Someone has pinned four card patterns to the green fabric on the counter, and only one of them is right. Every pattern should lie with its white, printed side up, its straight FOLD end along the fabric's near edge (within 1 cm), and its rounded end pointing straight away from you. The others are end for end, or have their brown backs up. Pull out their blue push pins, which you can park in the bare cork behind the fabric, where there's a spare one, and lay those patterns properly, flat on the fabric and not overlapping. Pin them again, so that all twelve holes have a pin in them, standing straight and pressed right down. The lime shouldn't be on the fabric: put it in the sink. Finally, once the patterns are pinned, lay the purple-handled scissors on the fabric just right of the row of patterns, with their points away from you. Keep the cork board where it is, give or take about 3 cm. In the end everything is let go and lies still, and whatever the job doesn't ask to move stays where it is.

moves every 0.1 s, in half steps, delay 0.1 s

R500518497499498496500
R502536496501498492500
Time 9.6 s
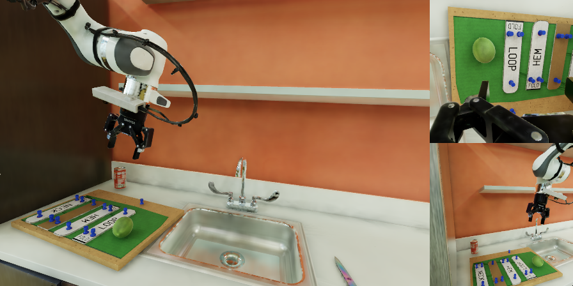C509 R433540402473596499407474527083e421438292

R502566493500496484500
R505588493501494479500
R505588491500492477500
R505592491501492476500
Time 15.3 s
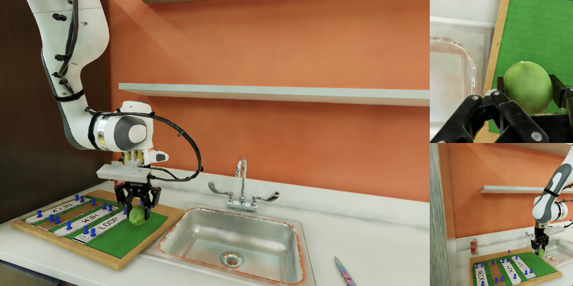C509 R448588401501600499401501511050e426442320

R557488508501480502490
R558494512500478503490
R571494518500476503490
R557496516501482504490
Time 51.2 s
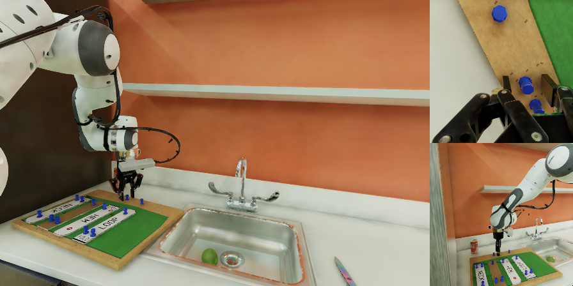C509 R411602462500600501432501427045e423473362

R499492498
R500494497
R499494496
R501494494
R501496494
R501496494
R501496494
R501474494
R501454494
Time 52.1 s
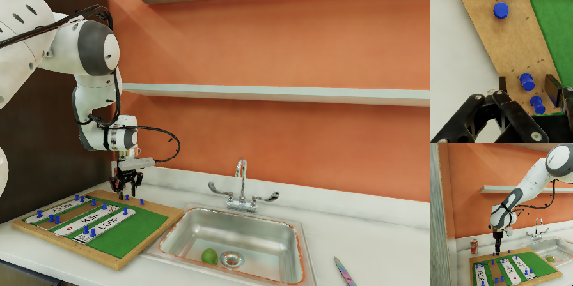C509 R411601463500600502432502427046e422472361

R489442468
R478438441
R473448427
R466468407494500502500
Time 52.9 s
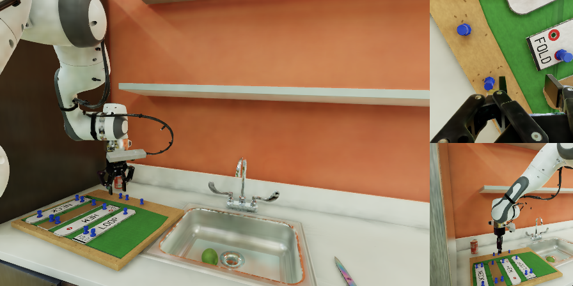C509 R406591449502600499432501427046e420461351

R470504427
R472506433
R477504452
R483512470
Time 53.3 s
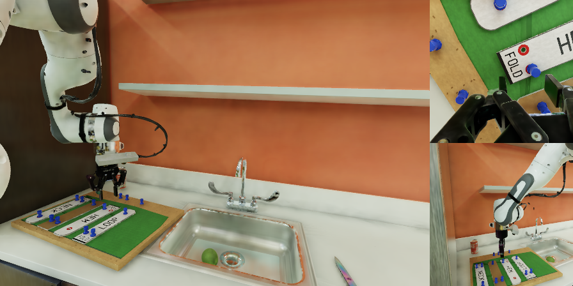C509 R402592439502600499432501427046e419456347

R488518484
R491524492
R491526495
R492528499
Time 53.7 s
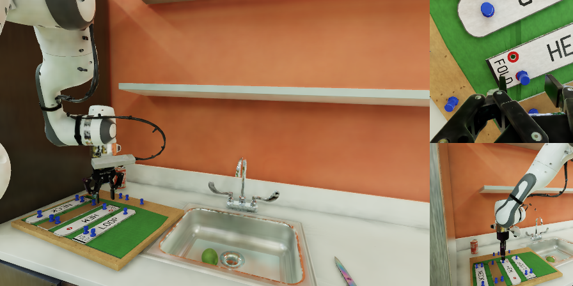C509 R401594436502600499432501427046e419456346

R493530503
R492528506
R493530508
R493530508
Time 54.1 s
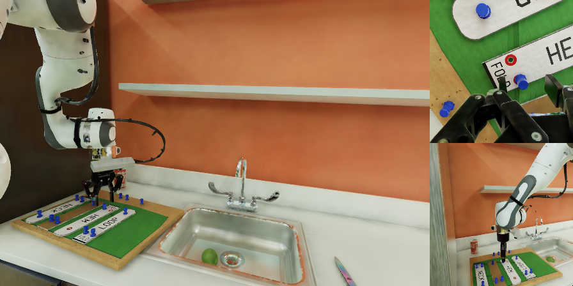C509 R401596435501600499432500427046e419456347

R495526509
R496520508
R497516510
R497512510
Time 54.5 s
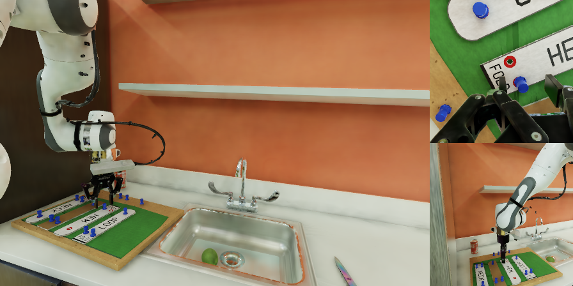C509 R401598435501600499432500427046e419457347

R497512510
R497512510
R498512507
R497508505
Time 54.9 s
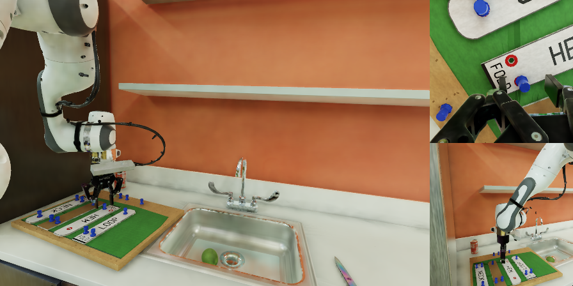C509 R401598436500600500432500427046e419457348

R498504504
hold
R500498503
R500498503
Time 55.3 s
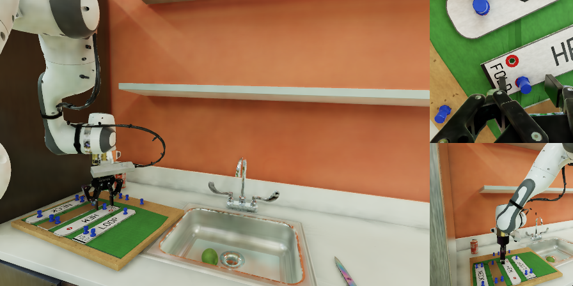C509 R401599436500600501432501427046e419458349

hold
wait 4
R499500498497500500460
R499500498497500500460
R499500498497500500460
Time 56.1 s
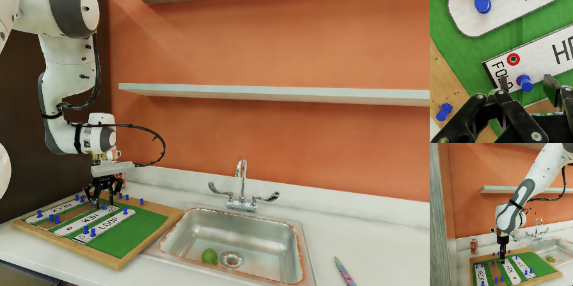C509 R400599437500600501432501427034e419458349

R500500497497500500466
R500500497497500500475
R502500496497500500483
R500498497497500500487
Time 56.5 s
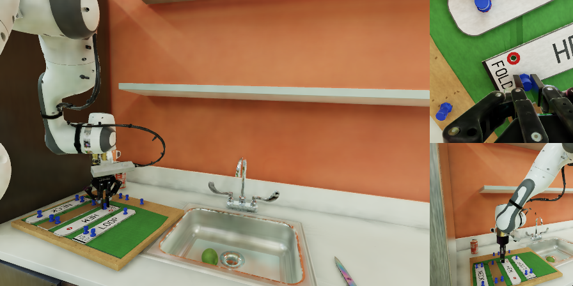C509 R400599437500600501432501427012e419458349

R500498497497500500487
R500500497498500501487
hold
hold
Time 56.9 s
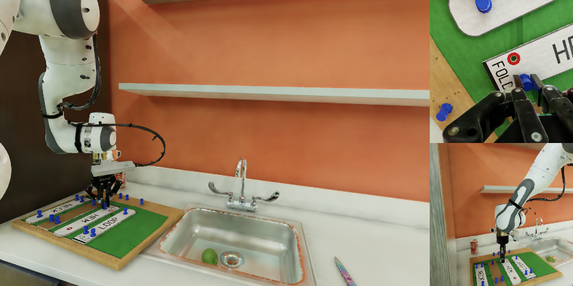C509 R401599437501600500432500427012e419458349

hold
hold
R500486497
R500474497
R500456497
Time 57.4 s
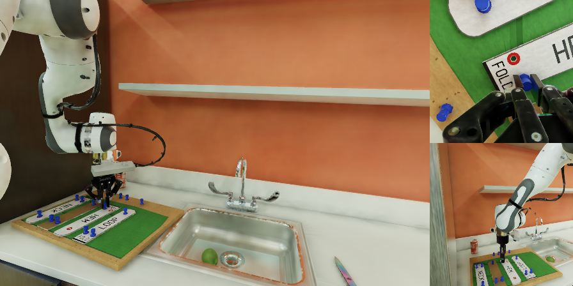C509 R400599437500600499431500427012e419458348

R500440497
R500432497
R499426496
R496432511
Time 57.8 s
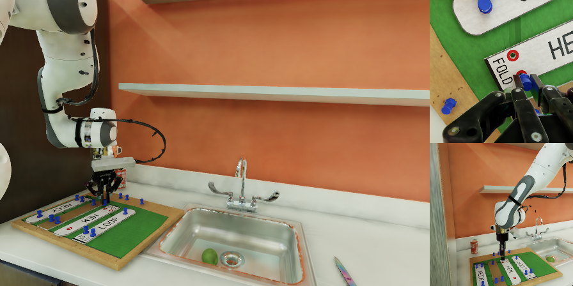C509 R401594437500600499431499428012e419457347

R493442526
R488460553
R484476577
R481488595
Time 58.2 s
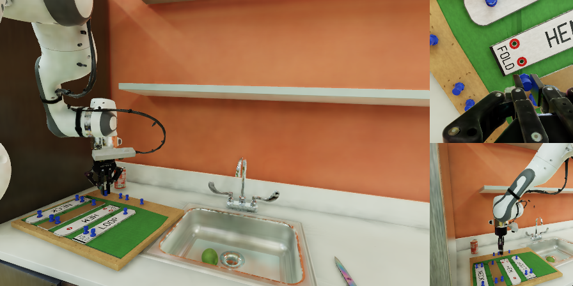C509 R400585442500600499431500428012e418456346

R483502578
R481508585503498500490
R480510590
R480506603
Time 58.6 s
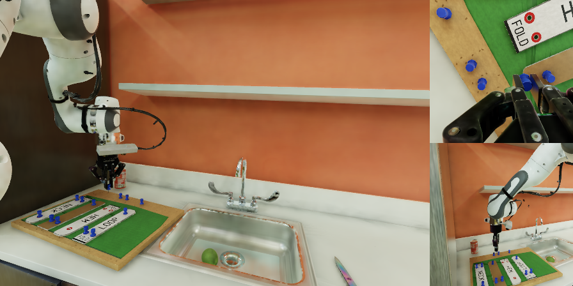C509 R397585451499600500431499428012e418460350

R486504585
R491514582
R494522576
R499538560
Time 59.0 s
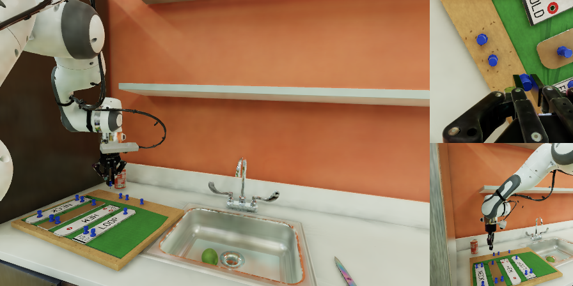C509 R394585461498600500431498427012e417466357

R502550544
R508552529503498495490
R509546521503498495490
R510532522505498493490
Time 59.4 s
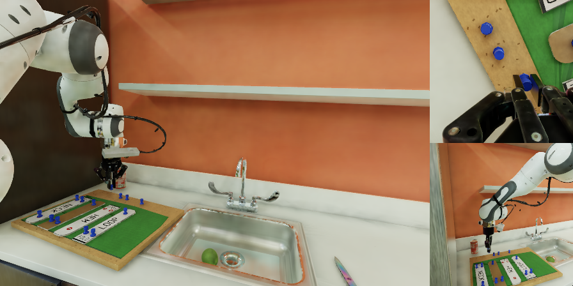C509 R393593465498600498431497428012e416473362

R510522522508498494490
R510512525508498494490
R509508524509498495490
R510504525509498495490
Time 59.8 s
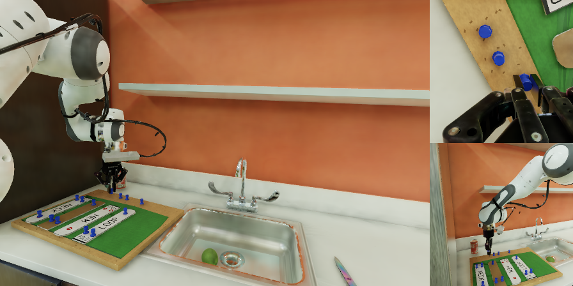C509 R393596465498600497431496428012e416475363

R509504524509498495490
R509504524509498495490
R510504522509498495490
R508506519508498494490
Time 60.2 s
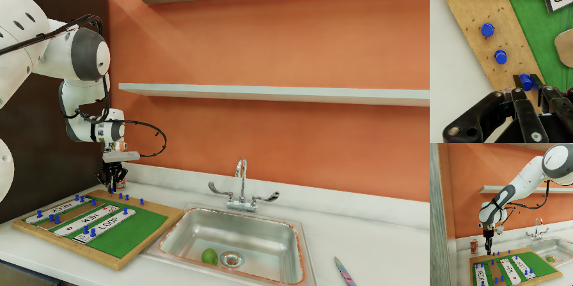C509 R394596466498600498432498427012e416475363

R506506513505498496490
R501504507
R500502503
R501502502
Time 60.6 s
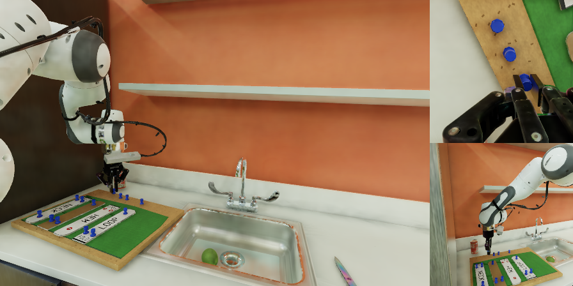C509 R394597468500600500433500426012e416476364

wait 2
R500502500
R499506498
R500508500
R500514500
R498518501
R498518501
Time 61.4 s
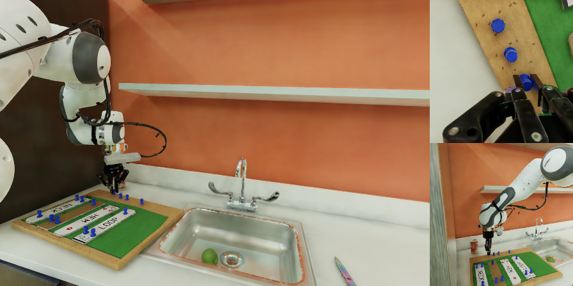C509 R394598468500600500432500426012e416477364

R500520503
R501522502
R501522502
R501518502
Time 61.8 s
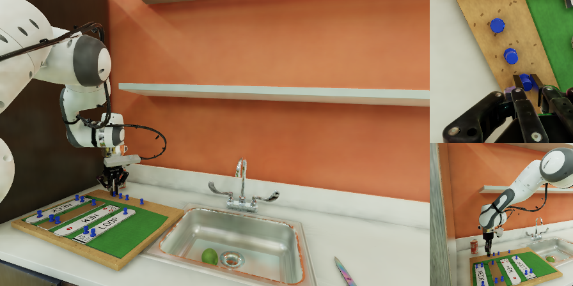C509 R394600468500600500432500426012e416478365

R501512502
R501512502
R501512502
R501512502
R501512502
R501512502
R501512502
R501512502
R501512502
R501512502
R501512502
R501512502
R500506500
R500500500
R500500500500502500533
R500500500500502500533
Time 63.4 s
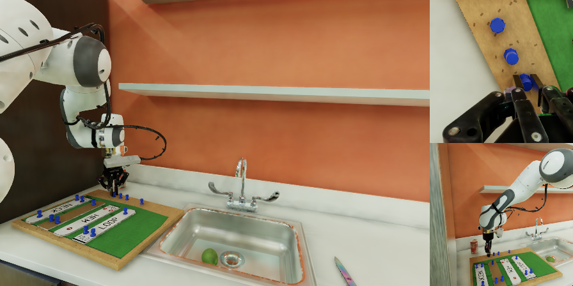C509 R394601468500600500432500427013e416478365

R500500500500500500532
R499498498500500500524
R499494498500500500516
R499492498500500500508
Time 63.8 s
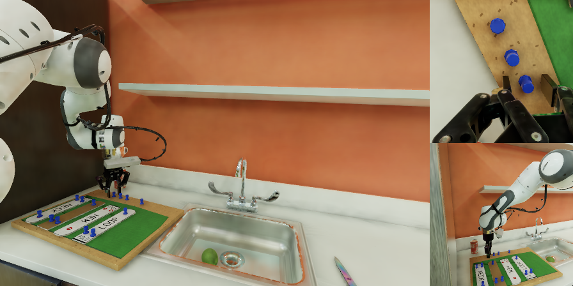C509 R394602468500600501432501427045e416479365

R500492497
R500492497
R502494496
R501494494
R501494494
R501494494
R501496494
R502476493
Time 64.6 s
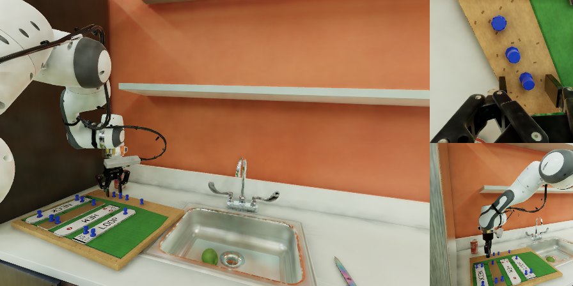C509 R394601469500600501432501427046e416479365

R502456493
R502440483497488500500
R503430469497478500500
R503448452496462501521
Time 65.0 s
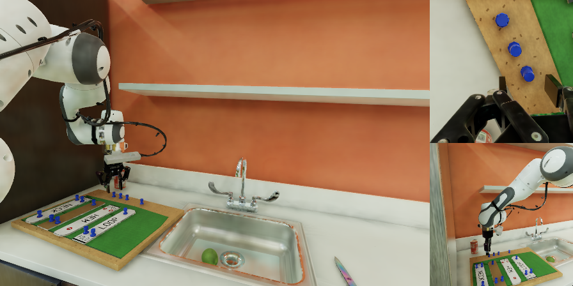C509 R394594470501600503434502425046e416475363

R503470439496450501521
R505488429496444501518
R507500428496440501510
R506502431497440502500
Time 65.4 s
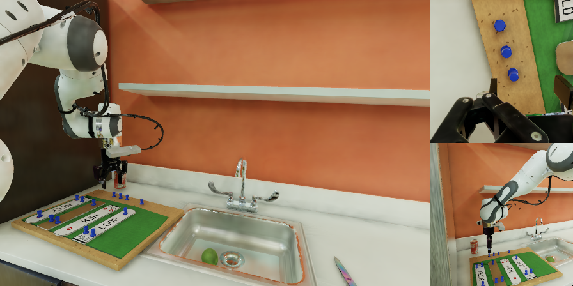C509 R394590464501600501450502413065e417470360

R504500438500440503500
R504498441501438504500
R502496442501438504500
R502496442501438504500
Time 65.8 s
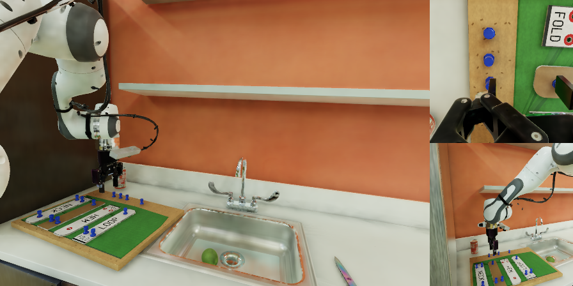C509 R395591454502600499480499402067e419465356

R502496442502440503500
R501496443502440503500
R501494443502438503500
R502494445504438505500
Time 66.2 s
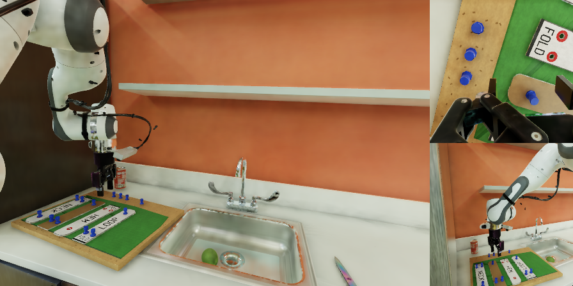C509 R396591448502600499505498400067e421462352

R502494445504438505500
R505494445504440505500
R503494446502440503500
R503492446502438503500
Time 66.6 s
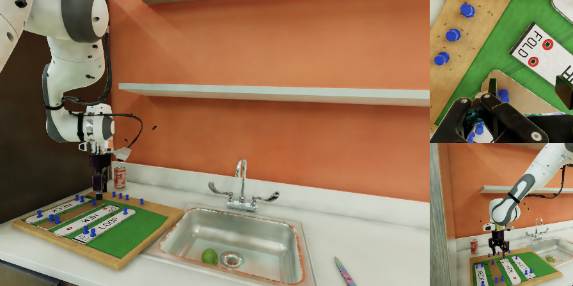C509 R396591440501600498533498406067e423458348

R502492448502438503500
R502492448504438505500
R502492448504440505500
R503492449505440503500
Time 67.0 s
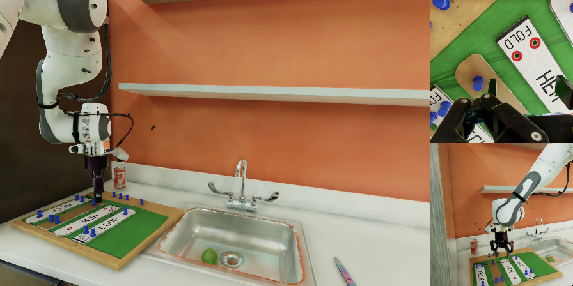C509 R397591432501600498561498421067e425454344

R503492449505440503500
R503492449505438503500
R503492449504438502500
R504492453504444502500
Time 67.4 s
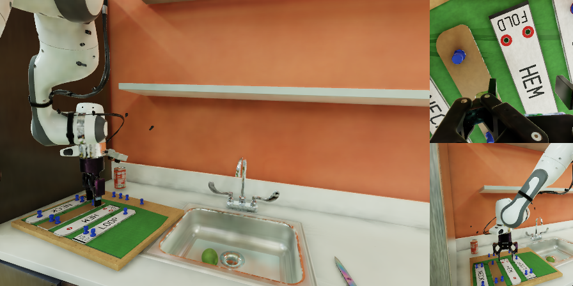C509 R397592424501600498581498441067e425452340

R503494459504448502500
R502512473505460503500
R502526486505472503500
R499526496504482505500
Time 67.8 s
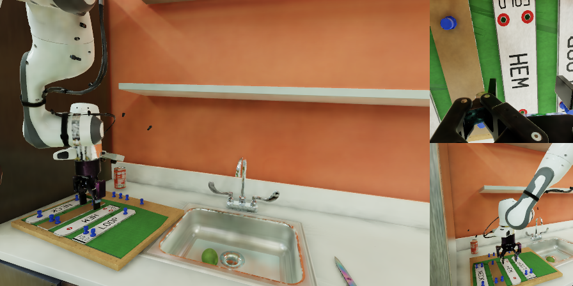C509 R398593418502600499591497458067e426450337

R497530502504488505500
R496534511504492505500
R496536514504494505500
R494534515502496506500
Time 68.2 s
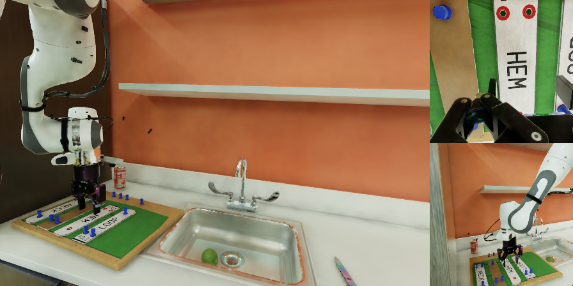C509 R398596417503600499593497462067e426451339

R490532513502498506500
R488528514504498505500
R488524517504498505500
R488522517
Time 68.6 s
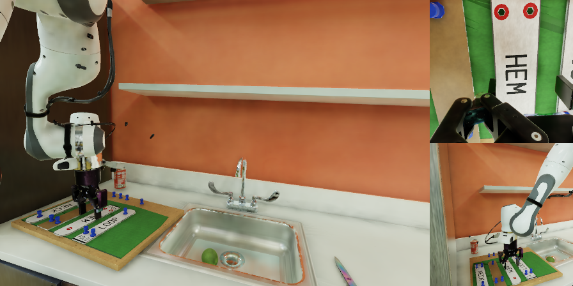C509 R399599417502600499593498463067e427452341

R488522517
R488518520
R488514520
R488510520
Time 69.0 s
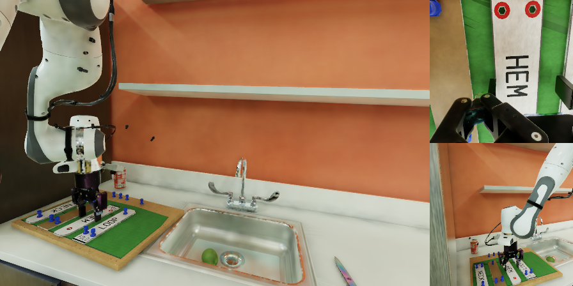C509 R399601417502600499593498463067e428453342

R488508520
R488506520
R491506517
R494506512
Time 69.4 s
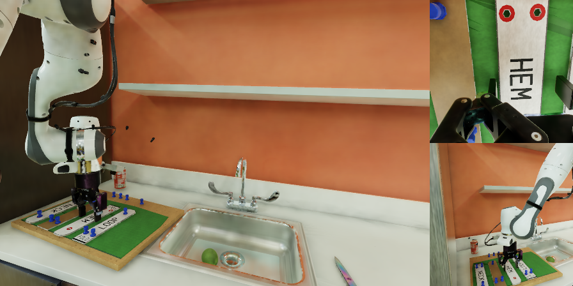C509 R398602418501600500593499463067e428454343

R498504507
hold
hold
hold
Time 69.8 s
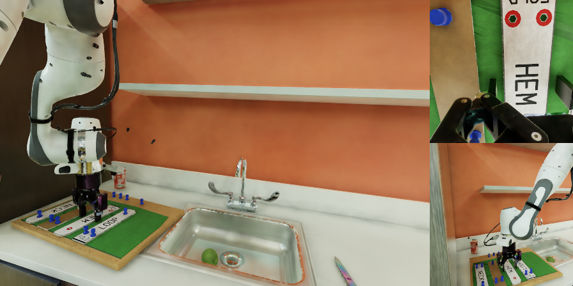C509 R397603419500600500593500463067e428455344

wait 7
R500496497
R500496497
R500496497500500500460
R500496497500500500460
R500496497500500500460
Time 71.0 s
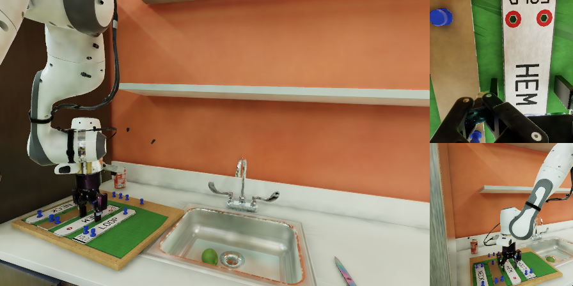C509 R397603420500600500593500463055e428455344

R501492494500500500460
R501496492500500500460
R501496492500500500460
R500498490498500501460
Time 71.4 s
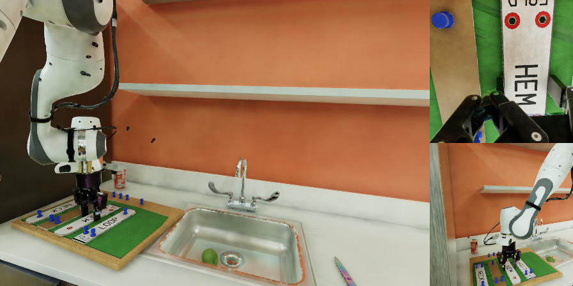C509 R397602420500600501593500463051e428455344

R500498490
R500498490
R499498493
R499498496
R499486496
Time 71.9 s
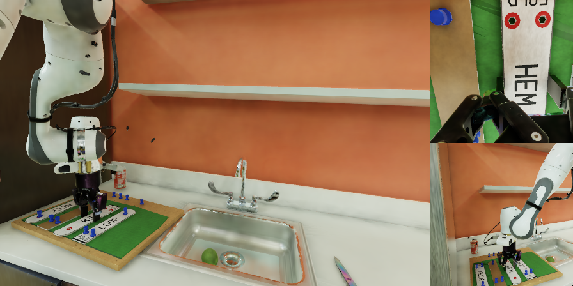C509 R397602419501600501593500463051e428454343

R500474497
R502454499
R503436498
R505436493
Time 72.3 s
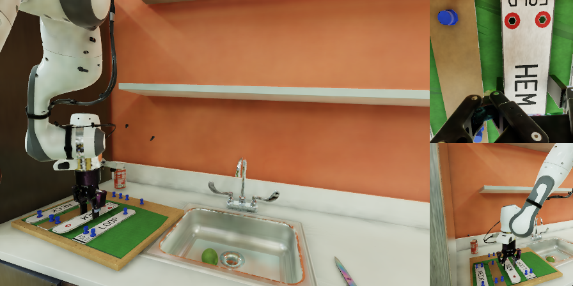C509 R397598420499600502593502463051e428453341

R507440492
R507460489495520497490
R507478489496542498490
R504492489494578499490
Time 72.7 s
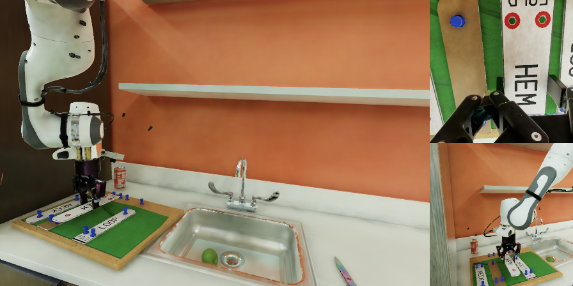C509 R397590420500600503590502456051e426449335

R503500490494606499490
R501502494494632499490
R499500496494646499490
R499498498497654500490
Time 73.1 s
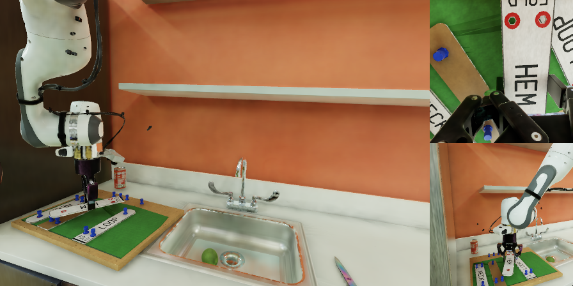C509 R398590419500600501550501413051e424448334

R498496501497658500490
R498496501497660500490
R498496501498662501490
R500498503500662500490
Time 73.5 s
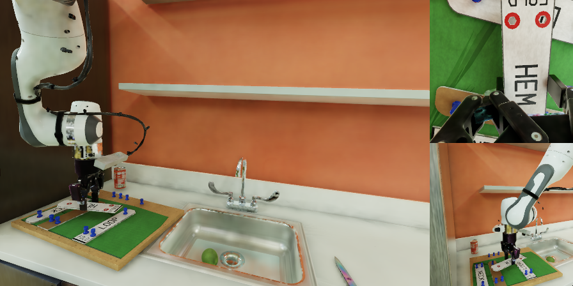C509 R398590419500600500472500404051e421448334

R500498503500662500490
R498500501500662500490
R497500502500662500490
R497502502500656500490
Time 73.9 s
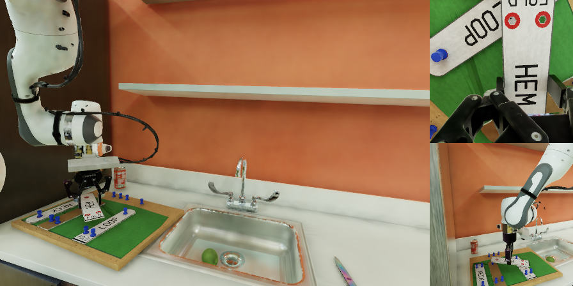C509 R398590419500600499416500446051e419447333

R497502502500648500490
R498502501500624500490
R498502501500602500490
R502518506500566500490
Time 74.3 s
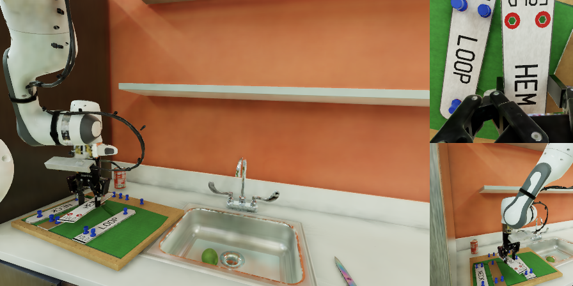C509 R397590419500600499402500520051e416447333

R503534510500538500490
R503534510500518500490
R503544510498510501490
R500548510497506500490
